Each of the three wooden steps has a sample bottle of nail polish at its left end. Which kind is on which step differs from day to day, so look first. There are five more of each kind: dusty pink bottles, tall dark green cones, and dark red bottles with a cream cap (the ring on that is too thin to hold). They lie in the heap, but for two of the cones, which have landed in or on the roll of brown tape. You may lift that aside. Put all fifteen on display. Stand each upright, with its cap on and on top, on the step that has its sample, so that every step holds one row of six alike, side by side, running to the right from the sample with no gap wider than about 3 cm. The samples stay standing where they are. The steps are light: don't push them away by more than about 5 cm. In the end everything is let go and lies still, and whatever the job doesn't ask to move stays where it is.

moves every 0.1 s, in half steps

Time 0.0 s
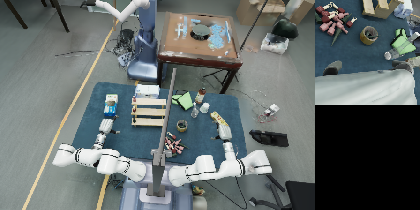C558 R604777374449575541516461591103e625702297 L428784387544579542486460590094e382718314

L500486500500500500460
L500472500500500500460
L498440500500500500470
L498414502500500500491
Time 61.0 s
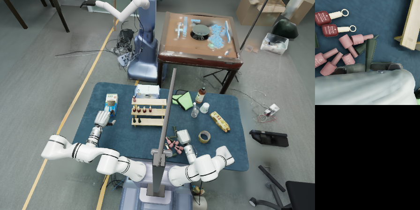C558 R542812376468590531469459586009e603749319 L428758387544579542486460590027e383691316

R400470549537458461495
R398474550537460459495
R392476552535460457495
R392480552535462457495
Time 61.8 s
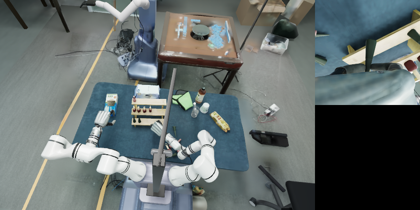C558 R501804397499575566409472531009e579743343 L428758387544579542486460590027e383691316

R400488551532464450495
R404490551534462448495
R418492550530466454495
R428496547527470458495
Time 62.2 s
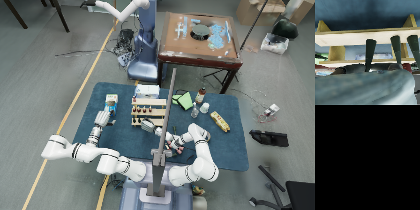C558 R483802407504559581400500504009e564734351 L428758387544579542486460590027e383691316

R449510534518480469495
R464520521511486481495
R482524505505492490495
R494516500
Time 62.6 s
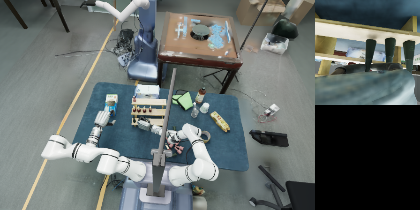C558 R477805411504552585401512497009e557733351 L428758387544579542486460590027e383691316

R498508498
R498504498
hold
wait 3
R500504496
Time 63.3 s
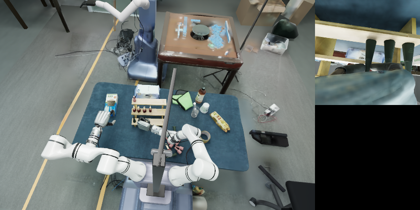C558 R477806411503552585401513496009e556734351 L428758387544579542486460590027e383691316

R502506494
R502508496
R500506498
R500506500
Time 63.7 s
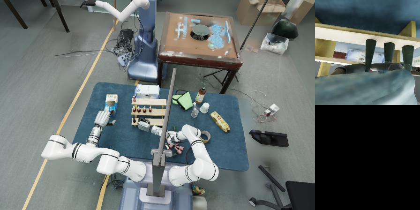C558 R477807410503552585401513496009e556735351 L428758387544579542486460590027e383691316

R500506500
R500506500
R500500500
hold
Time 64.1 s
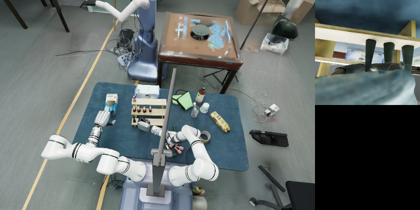C558 R477807410503552586401512496009e556735350 L428758387544579542486460590027e383691316

hold
hold
hold
R500500500500500500518
R500500500500500500518
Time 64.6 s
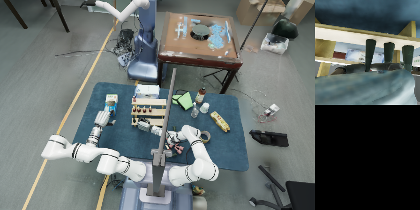C558 R477807410503552585401512496012e556735350 L428758387544579542486460590027e383691316

R500500500500500500511
R500502500500500500505
hold
hold
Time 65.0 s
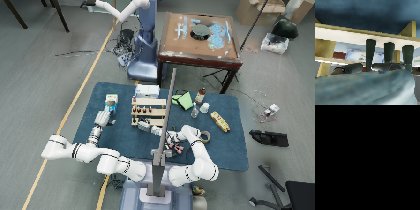C558 R477807410503552585401512496017e556735350 L428758387544579542486460590027e383692316

hold
R500492494 L506508498
R501482488 L514516499
R520462471495506508500 L536542499500504502500
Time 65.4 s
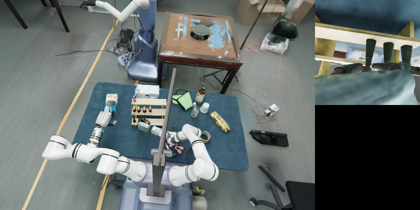C558 R478805408503552586401513496017e559734351 L430761387543580542487459590027e383696317

R539446461491510515500 L556564498500508506500
R573452457477520532511 L580580498499518510500
R601458462468530546511 L592586501499526512500
R619468467466534548507 L604586504497532514500
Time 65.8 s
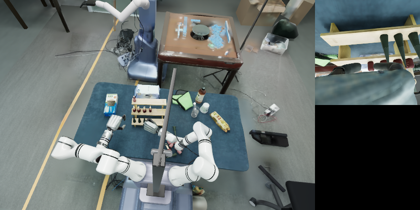C558 R493797400502566575401490511025e575731351 L446777387541584536503460591027e384712323

R621470471468534548500 L608582504497534514500
R624474475470534546500 L612574506497534512500
R626476477473534544500 L616568507497534512500
R628476478475534542500 L620562503497534512500
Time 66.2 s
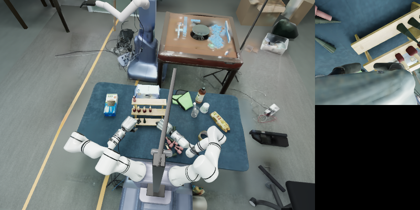C558 R517792394493580559415464538025e594732342 L468792388540588524528463588027e391724335

R628476478475536542500 L620558499497532512500
R628476480475536542500 L623554493497530512500
R628478480475536542500 L623552487497530512500
R630478480477536540500 L624552479497528512500
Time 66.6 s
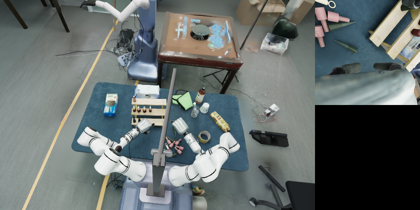C558 R542788389479586546441451565025e609728330 L493803386536592515550468580027e404733346

R630478478479538541500 L622552475499526512500
R630476476481538541500 L619554465501522514500
R629478472481536541500 L615556461503518516500
R629478470481536539500 L599556459503512514500
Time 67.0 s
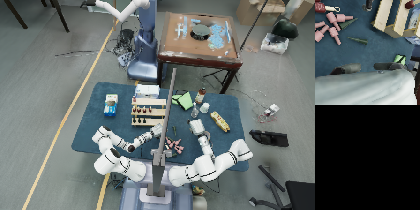C558 R567783384463584540477450583025e619720317 L516815379527595512565472571027e420742351

R629480468481538539500 L583556464505506514500
R629480466483536537500 L550544480503502508500
R629480462485532533500 L525530494
R617482465490524521500 L504516506
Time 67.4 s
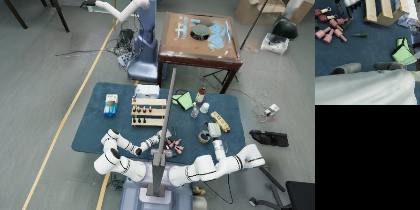C558 R591779377449576541510458590025e624709306 L525823376523596513567474570027e430749350

R607488468493516512500 L502506500
R572492477496506504500
R545496485
R517496493
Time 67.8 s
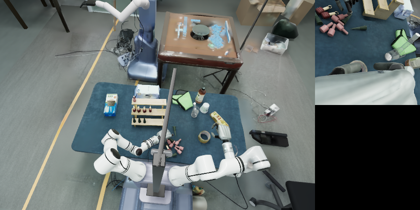C558 R603778373448575541516461591025e624702302 L525823376523596513567474570027e431750350

R508500497
hold
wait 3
L495508508
L493518516
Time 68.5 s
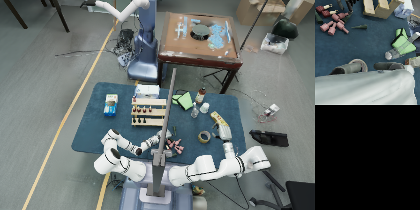C558 R604778373449575541516461591025e624702302 L524824377523596513567474570027e431750350

L495528518
L501534512
L504526506
L504516500
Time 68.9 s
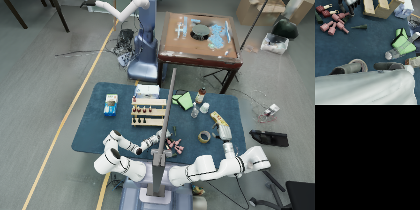C558 R604778373449575541516461591025e624702302 L524830380523596514567474570027e433751349

L502508498500500502471
L500508498500500502471
L500506498498500502490
L500506498498500500492
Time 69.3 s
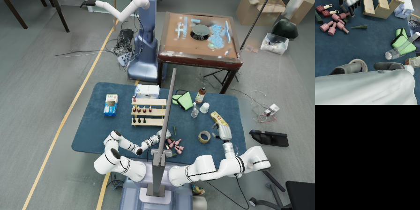C558 R604778373449575541516461591025e624702302 L524830380523596514567474569013e434752348

L498506496498500500492
L498504496500500502492
L498504496
L498504496
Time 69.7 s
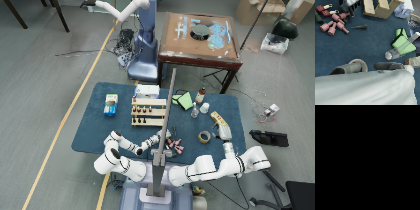C558 R604778373449575541516461591025e624702302 L524830380522596514567474569013e434752348

L498504496
L498504498
L498504498
L498504498
L498492500
L500482502
L491452513504500502492
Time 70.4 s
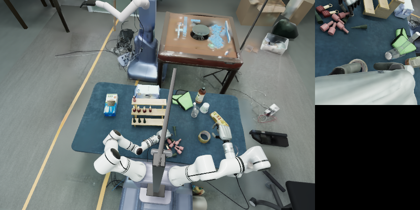C558 R604778373449575541515461591026e624702302 L524828379521597513568476569013e432750350

L482424525510500505492
L462404547521500512492
L449398560529498518492
L442396572533494521492
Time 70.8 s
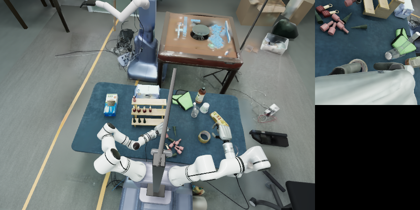C558 R604778373449575541515461591026e624702302 L516811387510595528571473565013e425738356

L442400572535490521492
L440404576537486521492
L440406576535484519492
L438408578537482519492
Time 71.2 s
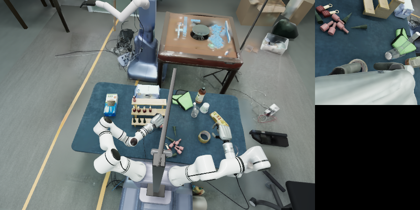C558 R604778373449575541515461591026e624702302 L503793402492586551571469564013e423727360

L438410580539480519492
L438416582541478521492
L435418585540478523492
L433428587542476527492
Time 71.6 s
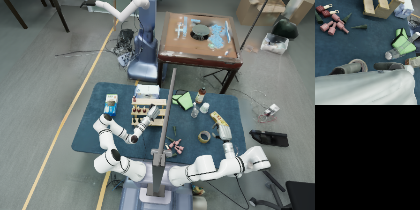C558 R604778373449575541515461591026e624702302 L490777418470565570567463564013e424723362

L431434591544472531492
L433452587541472537492
L433464585541472543492
L436488577536472553492
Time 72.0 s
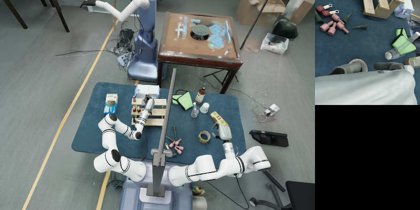C558 R604778373449575541515461591026e624702302 L476769436441530575566464566013e432725364

L443504570530472558492
L460524549518478548492
L473536534512486533492
L489538515505494516492
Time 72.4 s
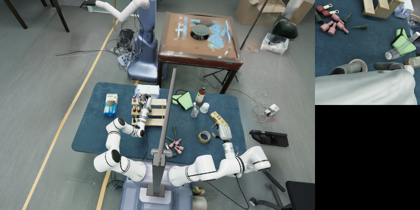C558 R604778373449575541515461591026e624702302 L467775446427502568566475571013e441734362

L498530504502498506492
L502518500
L500508500
hold
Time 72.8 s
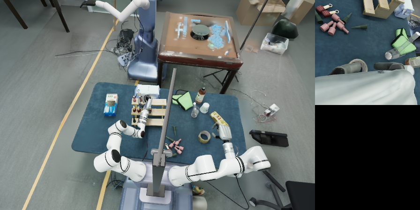C558 R604778373449575541515461591026e624702302 L467779446427500568566476571013e443738360

hold
hold
hold
L500498500500500500518
L500498500500500500518
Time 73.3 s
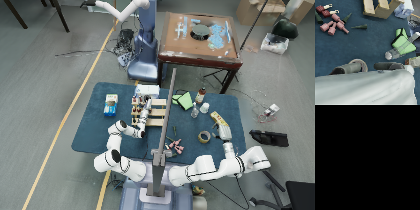C558 R604778373449575541515461591026e624702302 L467779446427500568566476571016e443738360

L500498500500500500512
hold
hold
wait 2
L507494492
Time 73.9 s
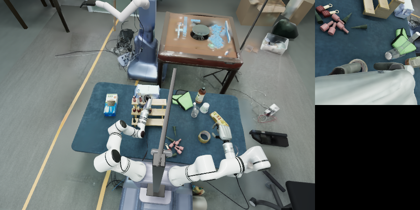C558 R604778373449575541515461591026e624702302 L467779446426500568566476571021e443737360

L515488487
L539482465495504490500
L556480446488508477500
L565496437473514458511
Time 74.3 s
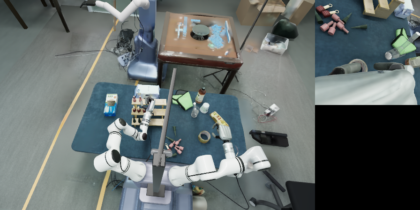C558 R604778373449575541515461591026e624702302 L476777437430514570566474570023e441734362

L561514436462518443511
L561530432458520441507
L565540431458518443500
L572548427458518447500
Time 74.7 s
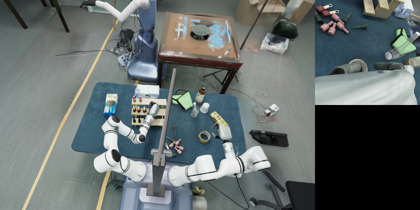C558 R604778373449575541515461591026e624702302 L490784423456560567562467571029e433730363

L574552427458516449500
L576558425458514451500
L576560423457514453500
L578564420455514457500
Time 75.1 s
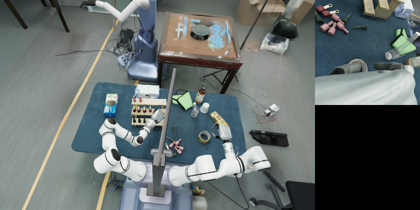C558 R604778373449575541515461591026e624702302 L505796408489588545557468575029e428734360

L578564420453512458500
L576562420451510460500
L574562419449510462500
L570564421445510462500
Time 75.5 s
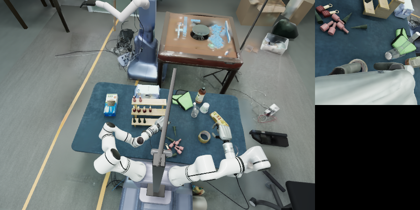C558 R604778373449575541515461591026e624702302 L521808392520597510554481582029e427740355

L568566423443510464500
L557564432448508472500
L551562438456508477500
L533548460475506486500
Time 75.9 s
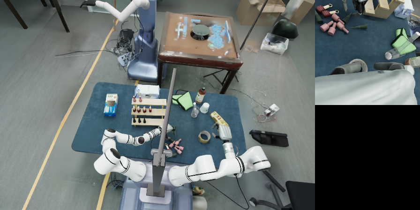C558 R604778373449575541515461591026e624702302 L532820379539589476555498583029e427749349

L516538477490506497500
L507516492
L502506496
hold
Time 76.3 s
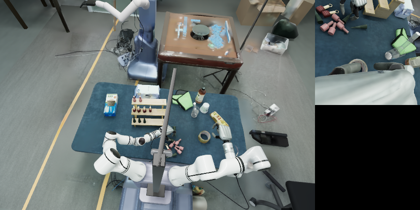C558 R604778373449575541515461591026e624702302 L533824377540588472557500582029e429752347

hold
L498510498504500500500
L494518496506500498500
L502530494502500500500
L510538495498500502500
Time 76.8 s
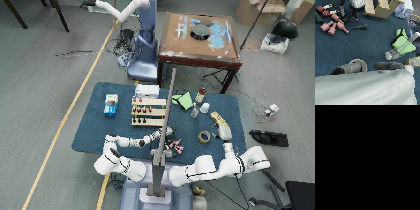C558 R604778373449575541515461591026e624702302 L533828377540588474556499583029e430755344

L512526495
L506516496e519494513
L504510498500502500469e517488519
L500510500502502502469
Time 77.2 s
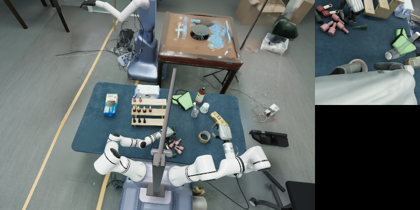C558 R604778373449575541515461591026e624702302 L534831376541587473556500583019e433755345

L498506502502502502486
L498504500500502502486
L498504498500502502486
L498506498
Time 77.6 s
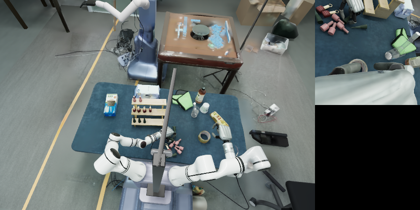C558 R604778373449575541515461591026e624702302 L535831377540587473557500582019e434754346

L498506498
L498504498
L496504498
L496504498
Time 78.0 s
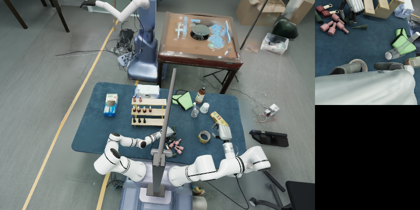C558 R604778373449575541515461591026e624702302 L535831377540587473557499582019e434754346

L496504498
L498504498
L498494500
L500482500
L487460511512502503490
L476440522524506504490
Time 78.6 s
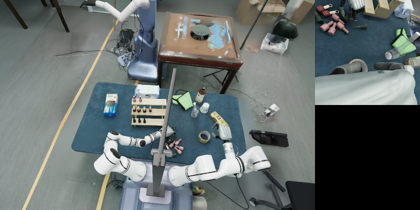C558 R604778373449575541515461591026e624702302 L533826377536590477560496580019e431751348

L451448540543508513490e464456529
L434462549558512522490e468458526
L428468551562514529490
L426468553562512533490
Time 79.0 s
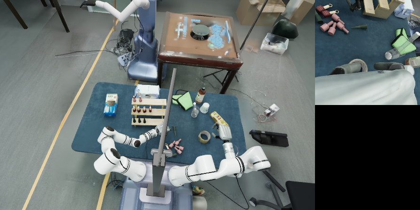C558 R604778373449575541515461591026e624702302 L519819387518597514570478568019e424744352

L426468555560510535490
L426470553555508536490
L430470555555506540490
L434470553553506544490
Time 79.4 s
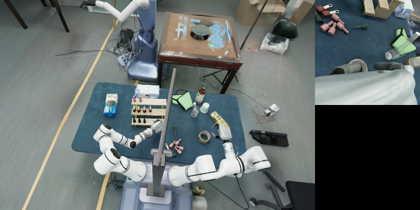C558 R604778373449575541515461591026e624702302 L503814398492584553582476552019e421739354

L442472552549504548490
L444476550548504550490
L453488545542504549490
L457498541540502551490
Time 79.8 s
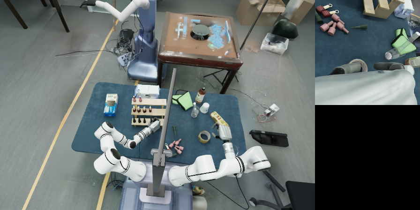C558 R604778373449575541515461591026e624702302 L492811408467553578590493543019e424737356

L474514528528500534490
L487526515513500517490
L495520508506502506490
L504510502
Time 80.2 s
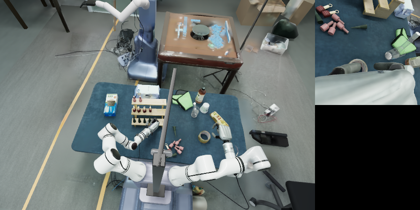C558 R604778373449575541515461591026e624702302 L488815411462541583591501542019e428740356

L506504500
L504500498
hold
L502496500
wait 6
